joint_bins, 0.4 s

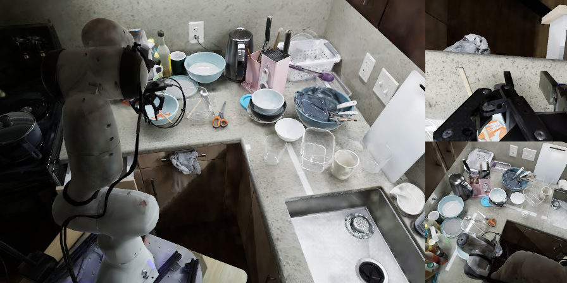R joints 14 16 7 -113 -7 114 -8, 502 173 156, -23 -17 -96, -56 83 -1, 38. Camera -285 -382 1015, 64 24 -73, 35 -94 0

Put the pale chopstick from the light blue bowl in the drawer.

127 144 125 156 119 112 109 107
